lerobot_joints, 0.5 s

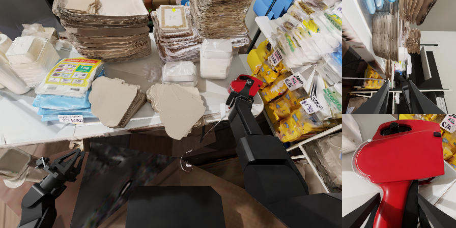R joints -22 3 0 -51 -12 -25 21, 658 -313 29, 68 -36 -64, -47 -88 -1, 54. L joints -22 -24 9 65 124 -39 -53, 372 359 95, 87 -50 0, 1 1 100, 29. Torso joints 20. Base. Camera 219 26 648, 50 0 -87, -1 -100 0
{"right_j1.pos": -21.8, "right_j2.pos": 3.0, "right_j3.pos": 0.3, "right_j4.pos": -50.9, "right_j5.pos": -11.8, "right_j6.pos": -25.0, "right_j7.pos": 20.5, "right_grip.pos": 54, "left_j1.pos": -21.9, "left_j2.pos": -23.6, "left_j3.pos": 8.8, "left_j4.pos": 65.0, "left_j5.pos": 124.0, "left_j6.pos": -39.4, "left_j7.pos": -53.0, "left_grip.pos": 29, "t1.pos": 20.0, "forward.pos": 0.0, "left.pos": 0.0, "turn_left.pos": 0.0}

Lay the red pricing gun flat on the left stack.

{"right_j1.pos": -15.0, "right_j2.pos": 4.6, "right_j3.pos": 1.5, "right_j4.pos": -66.8, "right_j5.pos": -8.3, "right_j6.pos": -28.5, "right_j7.pos": 36.3, "right_grip.pos": 34, "left_j1.pos": -21.9, "left_j2.pos": -21.8, "left_j3.pos": 13.7, "left_j4.pos": 65.0, "left_j5.pos": 121.5, "left_j6.pos": -37.5, "left_j7.pos": -56.1, "left_grip.pos": 30, "t1.pos": 20.0, "forward.pos": -0.2, "left.pos": 0.1, "turn_left.pos": 0.0}
